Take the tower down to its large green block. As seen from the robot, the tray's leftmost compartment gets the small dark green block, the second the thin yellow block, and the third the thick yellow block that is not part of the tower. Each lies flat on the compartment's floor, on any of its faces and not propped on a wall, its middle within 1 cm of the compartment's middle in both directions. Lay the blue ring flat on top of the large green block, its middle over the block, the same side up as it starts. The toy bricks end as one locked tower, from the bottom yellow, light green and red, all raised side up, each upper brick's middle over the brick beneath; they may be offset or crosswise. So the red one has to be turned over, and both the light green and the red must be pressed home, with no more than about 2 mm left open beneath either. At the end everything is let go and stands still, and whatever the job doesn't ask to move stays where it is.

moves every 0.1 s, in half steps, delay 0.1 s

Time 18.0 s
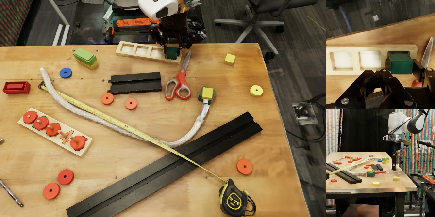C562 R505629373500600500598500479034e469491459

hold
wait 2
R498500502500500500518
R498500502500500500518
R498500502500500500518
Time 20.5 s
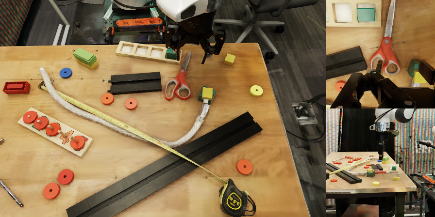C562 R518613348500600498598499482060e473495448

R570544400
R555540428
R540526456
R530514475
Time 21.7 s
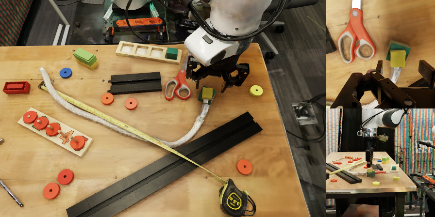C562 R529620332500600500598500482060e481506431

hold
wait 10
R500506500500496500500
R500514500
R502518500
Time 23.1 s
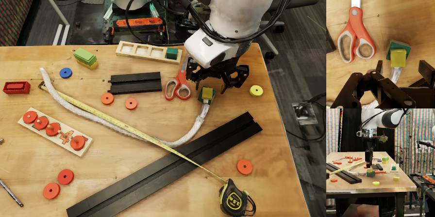C562 R529620332499600501598501482060e481506430

R502524500
R502528502
R502530502498494498500
R502528500498494498500
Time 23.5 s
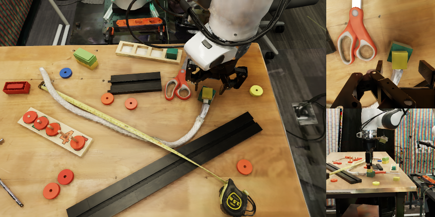C562 R529622332499600501598502482060e481507429

R502522498496494496500
R504516498496494496500
R504512498496496496500
R504510498498496496500
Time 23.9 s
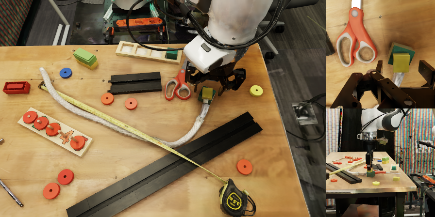C562 R529624332498600502598502482060e481507429

R504508498498496496500
R504508496498496496500
R504508498
R502508500
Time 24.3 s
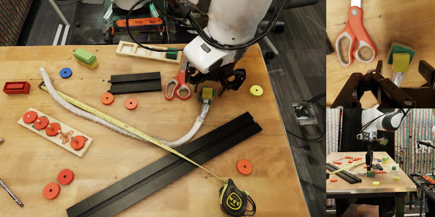C562 R529625332499600501599501483060e481507429

R502504500
hold
R504498502
R504498502
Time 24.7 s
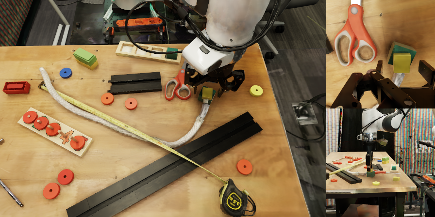C562 R528626332499600500599501484060e481507429

R504498502
hold
hold
hold
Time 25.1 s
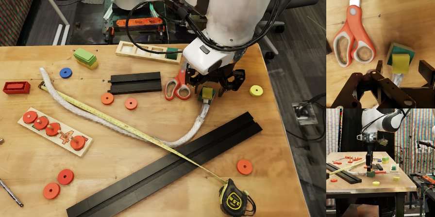C562 R529626332500600500599500484060e481507429

hold
R500498500500500500460
R500498500500500500460
R500498500500500500460
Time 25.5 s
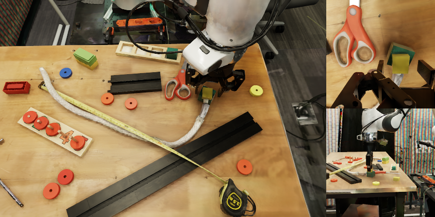C562 R529626332500600501599500484052e481507429

R500498500500500500460
R500498500500500500463
R500498500500500500473
R500498500500500500474
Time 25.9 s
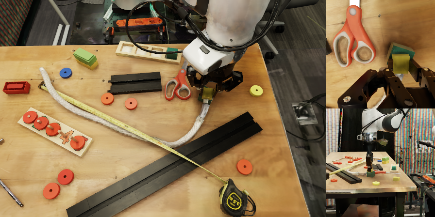C562 R529626332500600501599500484027e481507429

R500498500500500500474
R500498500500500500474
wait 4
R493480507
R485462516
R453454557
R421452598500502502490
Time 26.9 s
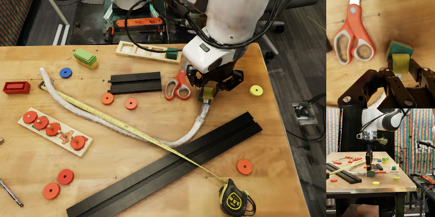C562 R529623332501600499599499484027e480506431

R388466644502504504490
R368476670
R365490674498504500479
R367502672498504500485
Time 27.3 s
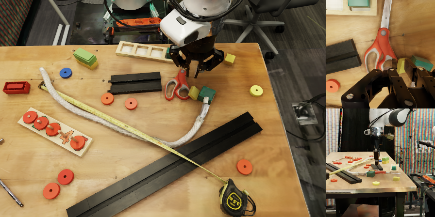C562 R516618346500600501598500483012e474498443

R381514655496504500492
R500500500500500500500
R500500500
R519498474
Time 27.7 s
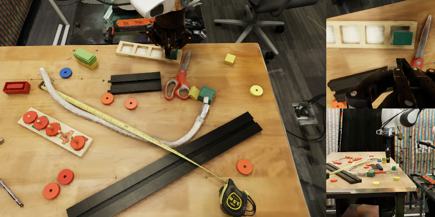C562 R502619363499600501598501481000e468491459

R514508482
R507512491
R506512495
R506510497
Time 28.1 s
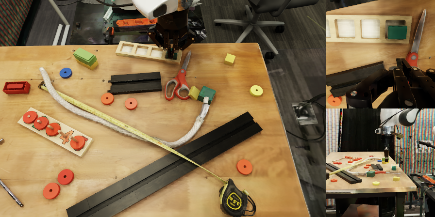C562 R504618361500600500598500482000e469492457

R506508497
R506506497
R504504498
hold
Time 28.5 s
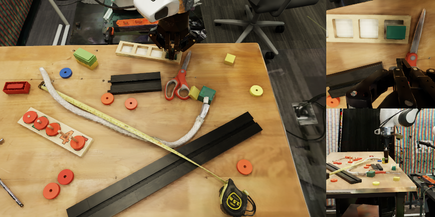C562 R504619360500600501598500482000e469492456

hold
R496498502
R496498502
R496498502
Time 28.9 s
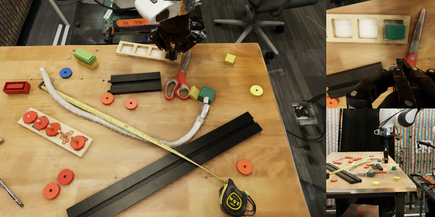C562 R505619360500600502598500482000e469492455

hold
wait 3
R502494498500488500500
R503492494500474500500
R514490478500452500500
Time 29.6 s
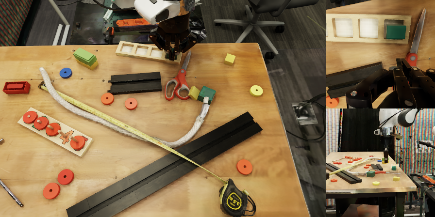C562 R505619360500600502599501485000e469492455

R521488466498436500500
R531492449498422500540
R538500438500414500540
R543510427500408502540
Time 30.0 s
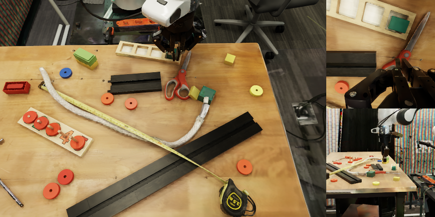C562 R507616356500600501599500515008e470493454

R546516423500406502540
R546522421500404502539
R544524419500404502530
R539530424498408502521
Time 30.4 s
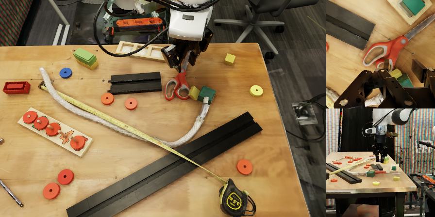C562 R513616349501600501585499553039e472495447

R533532428498412502512
R523534445498424502500
R514534458500436502500
R507524471500458502500
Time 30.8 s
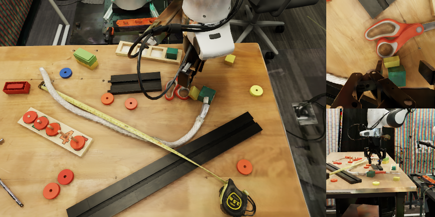C562 R519621340500600500551500586060e475500438

R504514479498476500500
R502506484498488500500
R501502488498492500500
R501502488498494500500
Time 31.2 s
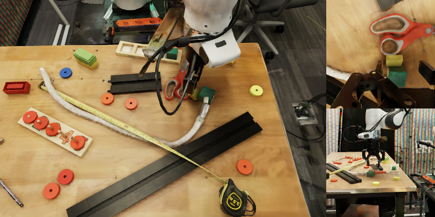C562 R519623338500600501540499592060e475502435

R501502490
R499504490
R499504492
R499504494
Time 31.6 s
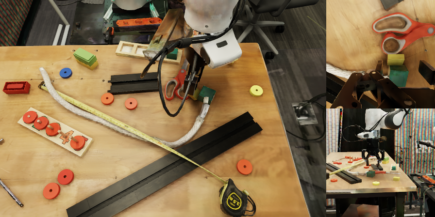C562 R519623337500600500538500593060e475502434

hold
hold
hold
hold
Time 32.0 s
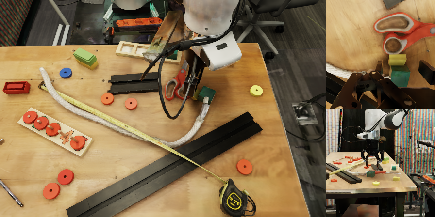C562 R519623337500600501537500593060e475503433

hold
R500502502504500516500
R500504502511500529500
R502506502516502541500
R506508497517506547500
R505510491517506549500
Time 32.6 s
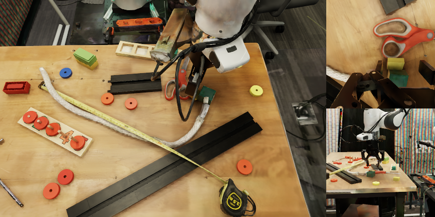C562 R518623338487599505535500594060e477505431

R503512490517508551500
R501510488517508551500
R501510486517506553500
R503510486515506553500
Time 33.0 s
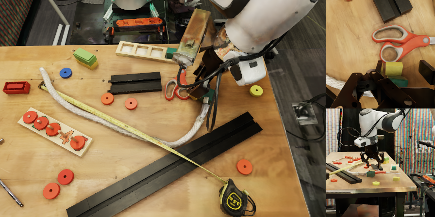C562 R518624339464592515535499594060e485513424

R504508483515506553500
R509514485510506539500
R510516483504506524500
R511516485499506512500
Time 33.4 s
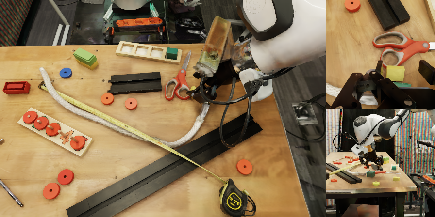C562 R518626339445581522535498594060e494526417

R505510487497506508500
R503506492497506506500
R506504495497504506500
R506502499497504506500
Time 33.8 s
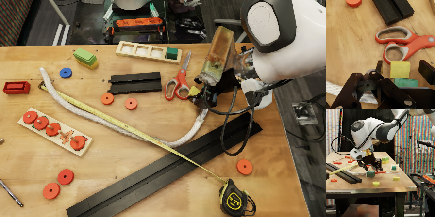C562 R519629337444579523536498593060e497531415

R504498502497504506500
R504496502497504506500
R504492502497504506500
R504492502497504506500
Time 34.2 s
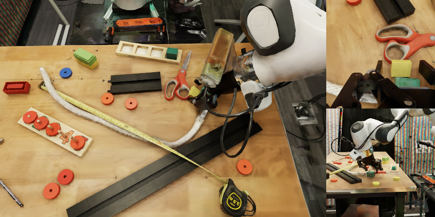C562 R519630337444579523536498593060e497532414

R504492502497504506500
R504494502496502504500
R502498502
hold
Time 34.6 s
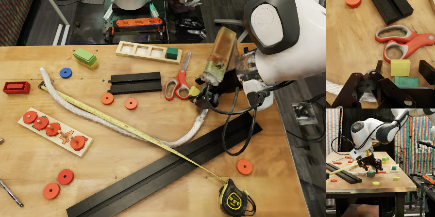C562 R519630337442579523537500593060e498532414

hold
hold
hold
hold
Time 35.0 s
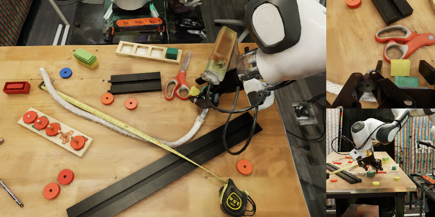C562 R519629337442578522537501593060e498532415

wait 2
R498502504
R496502504
R496502504502500500460
R496502504500500500460
R498502504500500500460
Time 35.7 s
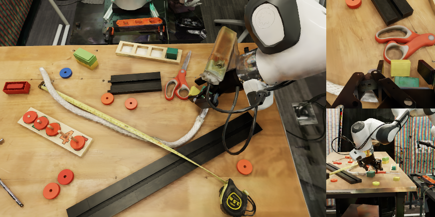C562 R519630337442578523537501593052e498532415

R498502504500500498460
R498500504500500498463
R498500504500500498469
R498500504500500498469
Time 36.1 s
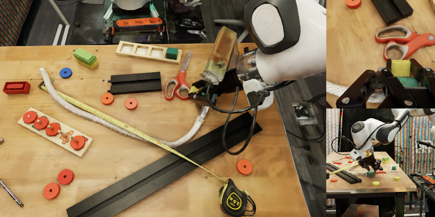C562 R519630337442578523537501593032e498532415

R498500504500500498469
hold
hold
hold
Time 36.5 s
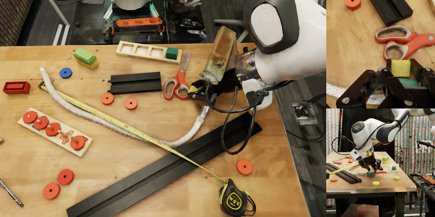C562 R518630337442578523537501593032e498532415

hold
R496480502
R488462505
R485450510496512496490
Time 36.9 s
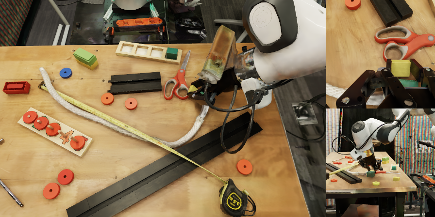C562 R518629337442578523537501593032e497530415

R485446514489522495490
R477446534481542490490
R469450553474556485490
R455458575468566481490
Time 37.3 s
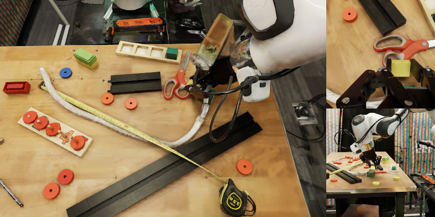C562 R516623339448582525549505587032e493523419

R441462592466574481490
R433468609464578482490
R430476620462580482490
R430484624460580480490
